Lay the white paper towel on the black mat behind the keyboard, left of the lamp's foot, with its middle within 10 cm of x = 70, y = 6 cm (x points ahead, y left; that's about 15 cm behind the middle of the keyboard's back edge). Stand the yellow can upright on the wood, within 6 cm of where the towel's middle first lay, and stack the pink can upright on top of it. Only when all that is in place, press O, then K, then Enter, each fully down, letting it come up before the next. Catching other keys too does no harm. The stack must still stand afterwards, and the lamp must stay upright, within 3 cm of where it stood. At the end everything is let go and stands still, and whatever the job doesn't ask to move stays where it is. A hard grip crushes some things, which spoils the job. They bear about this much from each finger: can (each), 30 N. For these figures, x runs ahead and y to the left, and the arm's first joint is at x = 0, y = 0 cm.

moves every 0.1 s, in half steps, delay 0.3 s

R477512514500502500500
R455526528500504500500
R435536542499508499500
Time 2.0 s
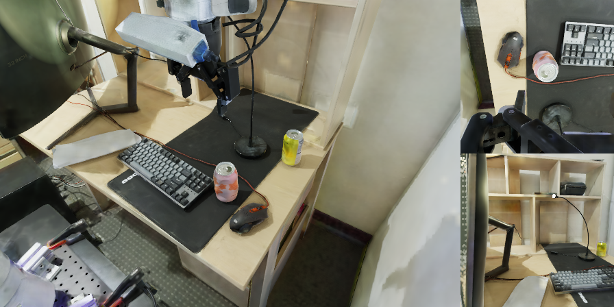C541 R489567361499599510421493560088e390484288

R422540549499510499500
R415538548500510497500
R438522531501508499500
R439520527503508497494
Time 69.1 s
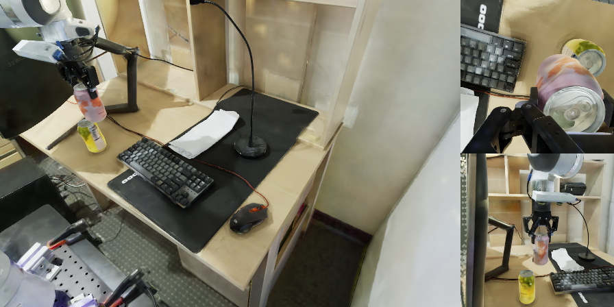C541 R388598432500600500410500543064e391487321

hold
hold
hold
hold
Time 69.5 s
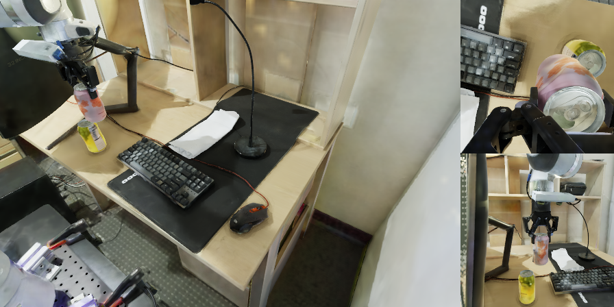C541 R389598432500600499410500543064e391487321

R473500510
R450500518
R446502520
R442506521
R449508520
R456510518
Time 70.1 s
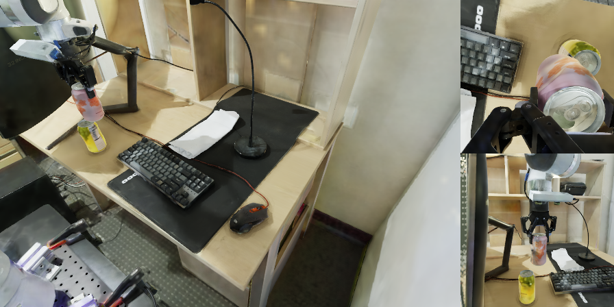C541 R384598434500600500410501543064e391487322

R469508514
R476510510
R480512508
R483514508
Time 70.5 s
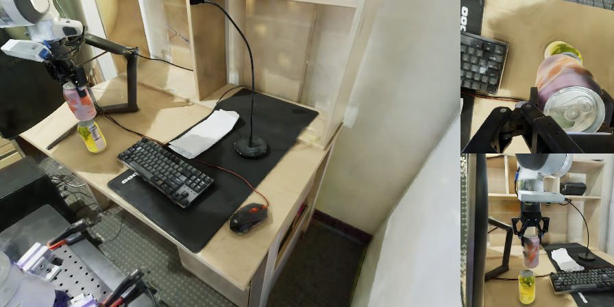C541 R377599436500600500410501543064e390488325

R486516506
R489518506
R491518506
R493516507
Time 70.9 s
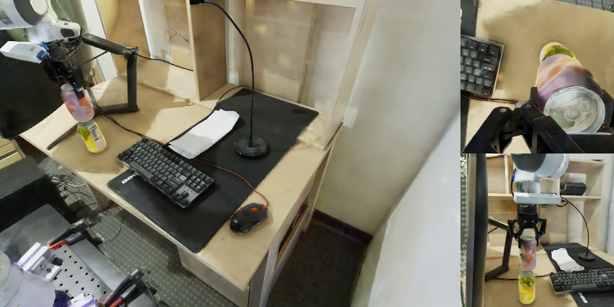C541 R375601437501600499410501543064e391489327

R494516508
R493512510
R493508510507500501500
R493504510507500501500
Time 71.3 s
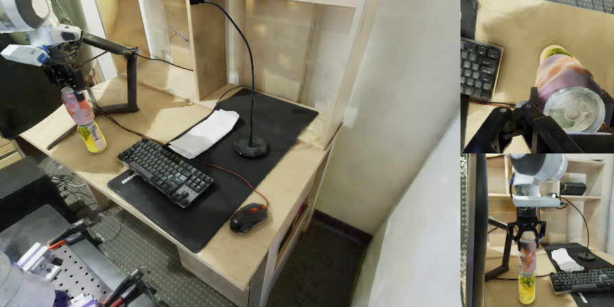C541 R375603436501600497410502543064e391489328

R494504508
R494504506
R494504506
R496504501
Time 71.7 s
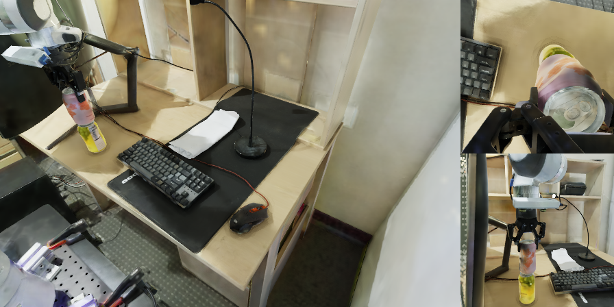C541 R375603437501600498410501543064e391489329

R499504499
R501504496
R503502497
R504498496
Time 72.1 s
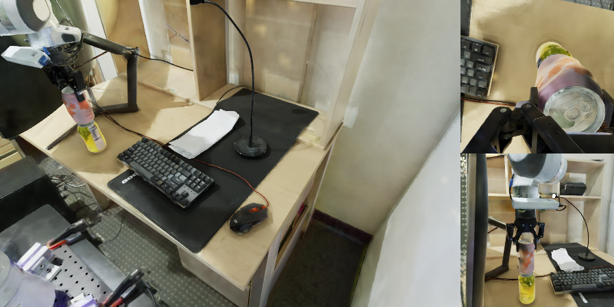C541 R374604438500600500410500543064e391489329

R504496499
R504496499
R503496497
R501496499
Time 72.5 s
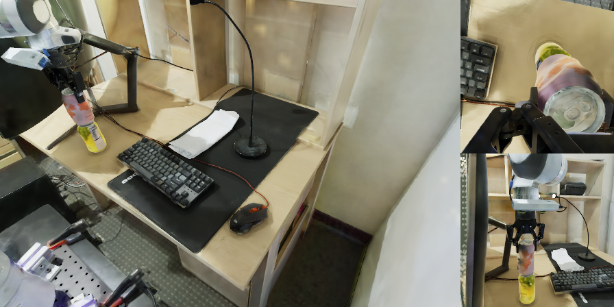C541 R374604437500600500410500543064e391489329

R500496497
R500496497
R501496499
hold
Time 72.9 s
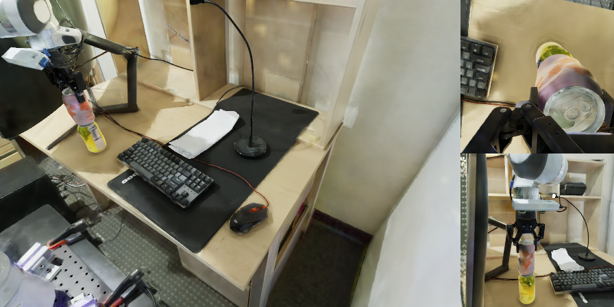C541 R374604438500600500410500543064e391489329

hold
hold
hold
hold
R501504499
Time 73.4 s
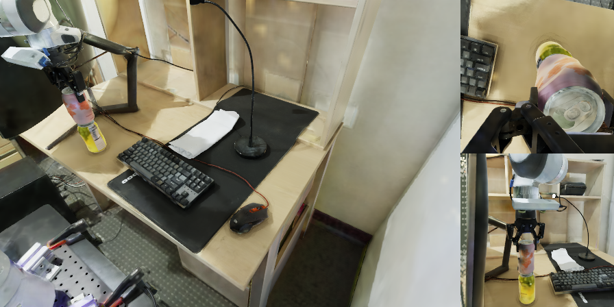C541 R374604437500600500410500543064e391489328

R500508500
R500512500
R499514501
R499512504500500500524
R499508507500500500524
R497506508500500500523
R497506508501500501514
R497506508500500503505
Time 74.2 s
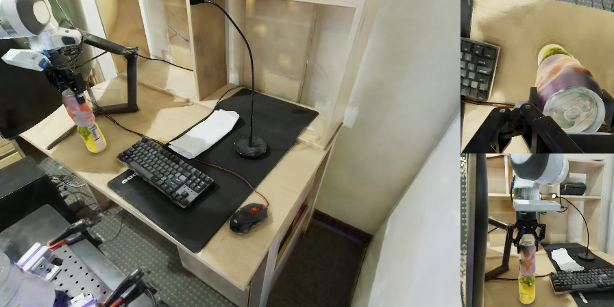C541 R375605436501600500410501543074e391489328

R497506508
R496506507
R496506507
R497506506
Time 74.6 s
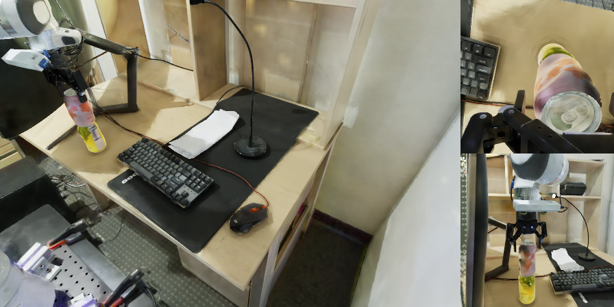C541 R375605437501600500409501543089e391489329

R497502506
R499500504
R499498504
R499498501
R499498501
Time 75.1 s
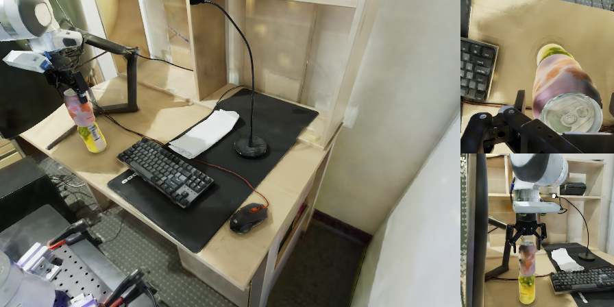C541 R374606437500600500410500543089e391490329

hold
hold
hold
hold
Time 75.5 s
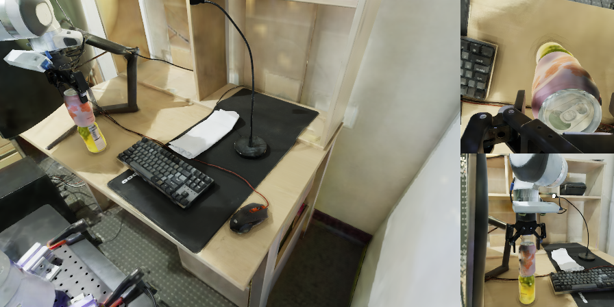C541 R374606438499600500410500543089e391490330

hold
hold
hold
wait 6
R499468499
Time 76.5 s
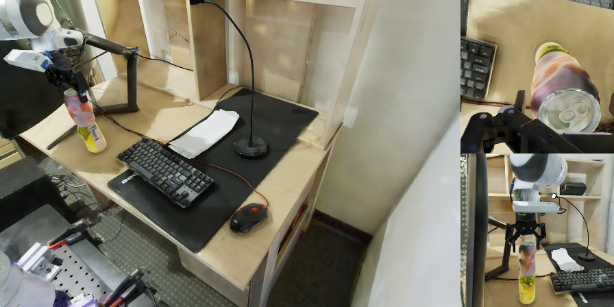C541 R374606438499600500410500543089e391490329

R499436499
R520404489499502499493
R543382478500502497493
R567410462500504497478
R585448452500506500485
R595486445499506499486
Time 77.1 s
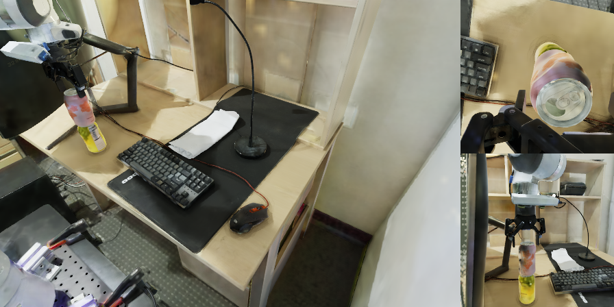C541 R375597438499600498410500543081e391489327

R578508451
R575520448497506500483
R574524447497506500483
R584526445500506500485
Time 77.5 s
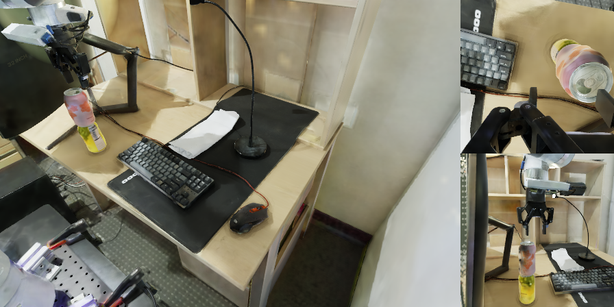C541 R387590433498600497411500545066e391487321

R571520452501506499495
R571524455501506499491
R569530456504506499491
R577538455504506499492
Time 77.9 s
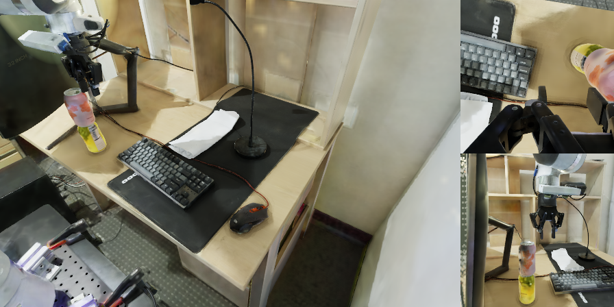C541 R398594427496600493412500547049e392486319

R565532461504506499500
R567536462504506499491
R567540462504504499491
R572548459503506497493
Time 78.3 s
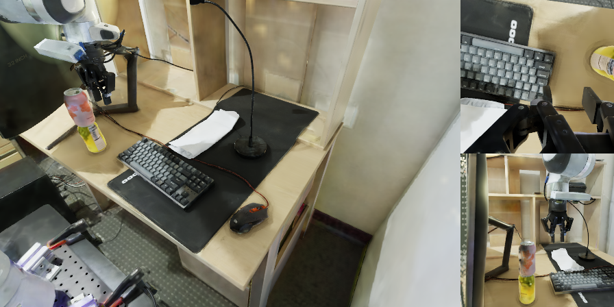C541 R407599422495600491413500549039e393486318

R560542466503504497500
R564546468503504497490
R565552469503504497490
R574560466503506497490
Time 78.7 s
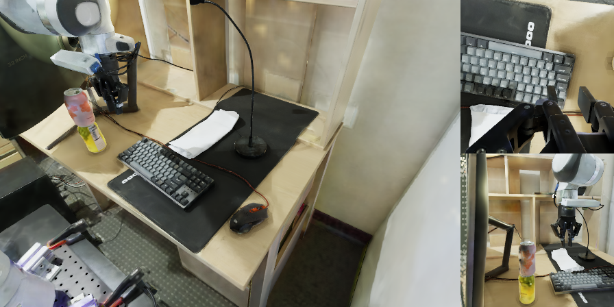C541 R416605417494599490414500551030e395486318

R564552473
R565554472501504499491
R569556471500504497491
R575560468500504497490
